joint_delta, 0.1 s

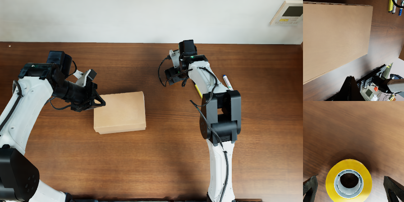R joints 9 140 113 -39 -7 -15, 560 -144 25, 39 18 -91, 42 -91 0, 83. L joints -2 100 86 -72 39 -10, 335 135 193, 5 -64 -77, 13 -76 64, 0. Camera 44 -31 835, 43 0 -90, 1 -100 1

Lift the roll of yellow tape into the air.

R500500500500500500497
